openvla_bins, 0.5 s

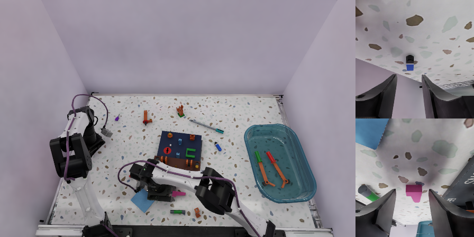R -25 331 961, 17 57 80, 10 -82 56, 50. L -436 180 1029, -14 73 67, 82 47 -34, 39. Camera 996, -1 -56 -83

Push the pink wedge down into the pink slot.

127 129 127 128 128 128 135 128 128 128 128 128 128 119
